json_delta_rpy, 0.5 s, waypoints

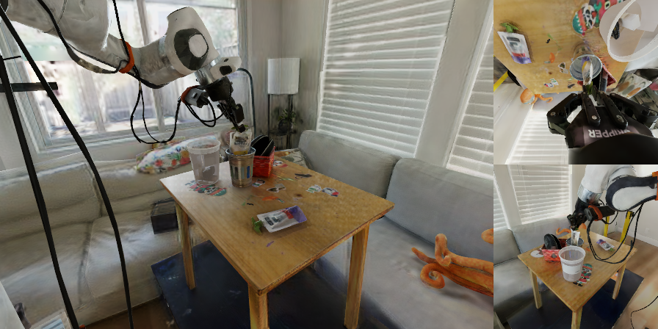R 650 132 203, 43 -12 -89, 27 96 0, 19. Camera 133 -437 385, 64 67 -38, 72 -70 -3

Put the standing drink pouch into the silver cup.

{"arm": {"position": {"x": -3.3, "y": -3.4, "z": -47.5}, "rotation": {"roll": -0.1, "pitch": -1.3, "yaw": 0.0}, "grip": 0.00}}
